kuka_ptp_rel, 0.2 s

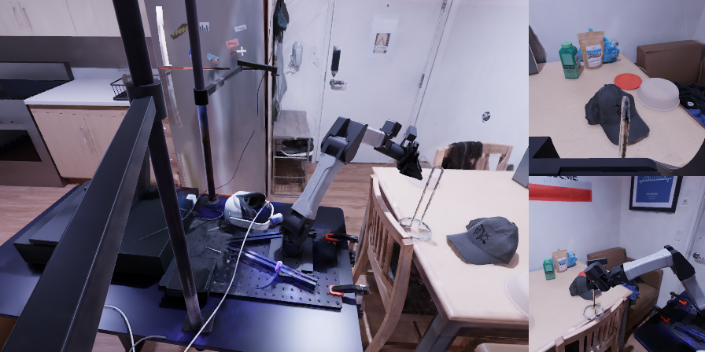R joints 49 129 104 -13 62 32, 463 328 263, 91 -29 -29, -29 -96 3, 54. Camera -4 -630 831, -11 83 -54, 99 13 0

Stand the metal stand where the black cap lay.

PTP_REL {A1 -1.98, A2 0.97, A3 -0.43, A4 4.67, A5 -2.92, A6 -4.19}
GRIP(46.0)
